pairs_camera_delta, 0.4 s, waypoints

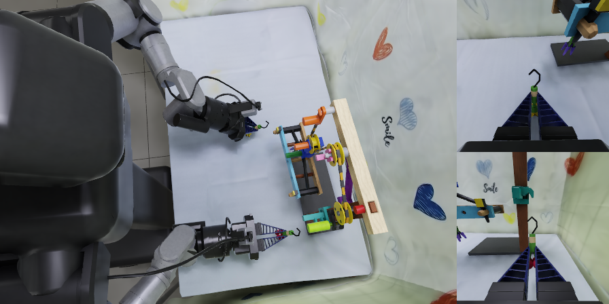R 159 235 830, 99 -12 3, 13 94 -31, 13. L 90 -80 957, 77 15 61, 5 95 -30, 13. Camera 970, 0 -27 -96

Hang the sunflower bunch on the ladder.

R: position x=+0 y=+0 z=+0 grip=-13 | L: position x=+78 y=+114 z=-41 rotation rx=+0.9 ry=+26.9 rz=-3.6 grip=-13
